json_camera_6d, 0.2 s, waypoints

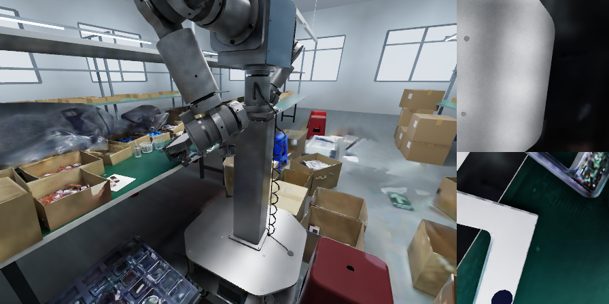R -183 -6 1046, -5 92 40, 74 30 -60, 65, tips -105 -37 152, -142 -110 148, -114 -125 150, -52 -80 41, -35 -101 42. L -157 27 916, 43 76 48, -86 51 -4, 74, tips -107 44 149, -138 121 146, -114 140 148, -46 83 41, -29 104 39. Camera 401, 0 -93 -37
{"right": {"position": [-0.183, -0.006, 1.046], "rotation": [0.673, -0.267, 0.690, 0.738, 0.302, -0.603], "gripper": 0.065, "thumb": [-0.105, -0.037, 0.152], "index": [-0.142, -0.110, 0.148], "middle": [-0.114, -0.125, 0.150], "ring": [-0.052, -0.080, 0.041], "little": [-0.035, -0.101, 0.042]}, "left": {"position": [-0.157, 0.027, 0.916], "rotation": [0.275, 0.400, -0.874, -0.859, 0.511, -0.036], "gripper": 0.074, "thumb": [-0.107, 0.044, 0.149], "index": [-0.138, 0.121, 0.146], "middle": [-0.114, 0.140, 0.148], "ring": [-0.046, 0.083, 0.041], "little": [-0.029, 0.104, 0.039]}}

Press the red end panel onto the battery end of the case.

{"right": {"position": [-0.182, -0.006, 1.046], "rotation": [0.669, -0.265, 0.694, 0.741, 0.299, -0.601], "gripper": 0.062, "thumb": [-0.105, -0.037, 0.152], "index": [-0.142, -0.110, 0.149], "middle": [-0.114, -0.125, 0.150], "ring": [-0.052, -0.080, 0.041], "little": [-0.035, -0.101, 0.042]}, "left": {"position": [-0.156, 0.026, 0.918], "rotation": [0.274, 0.408, -0.871, -0.858, 0.512, -0.030], "gripper": 0.072, "thumb": [-0.107, 0.044, 0.149], "index": [-0.138, 0.121, 0.145], "middle": [-0.114, 0.140, 0.148], "ring": [-0.047, 0.083, 0.040], "little": [-0.029, 0.104, 0.039]}}
